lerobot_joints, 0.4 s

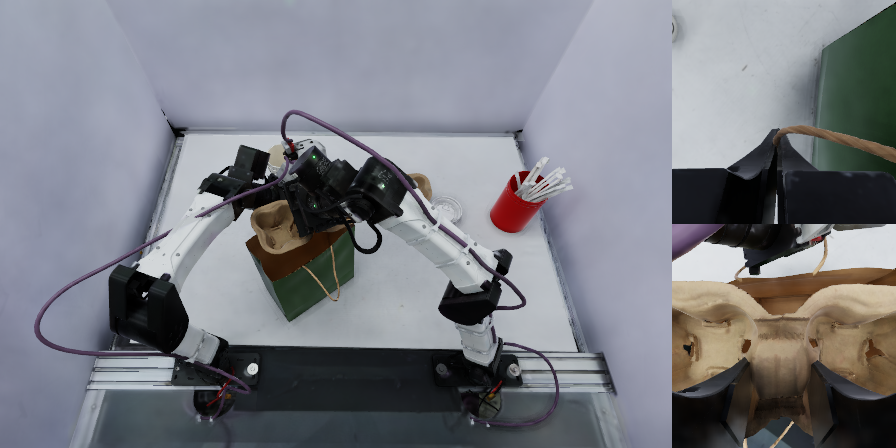R joints 62 115 144 -81 11 31, 219 79 322, 46 46 -76, 52 -83 -19, 41. L joints -20 86 74 -45 19 24, 324 148 176, 39 -47 -79, -77 -64 1, 2. Camera -177 19 965, 52 1 -86, 0 -100 -1
{"right_j1.pos": 62.4, "right_j2.pos": 114.5, "right_j3.pos": 143.8, "right_j4.pos": -81.0, "right_j5.pos": 11.1, "right_j6.pos": 30.5, "right_grip.pos": 45, "left_j1.pos": -19.9, "left_j2.pos": 85.6, "left_j3.pos": 73.9, "left_j4.pos": -44.9, "left_j5.pos": 18.9, "left_j6.pos": 24.3, "left_grip.pos": 2}

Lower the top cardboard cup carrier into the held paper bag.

{"right_j1.pos": 56.7, "right_j2.pos": 102.3, "right_j3.pos": 113.7, "right_j4.pos": -56.7, "right_j5.pos": -6.4, "right_j6.pos": 34.9, "right_grip.pos": 33, "left_j1.pos": -19.9, "left_j2.pos": 85.6, "left_j3.pos": 73.9, "left_j4.pos": -44.9, "left_j5.pos": 18.9, "left_j6.pos": 24.3, "left_grip.pos": 0}
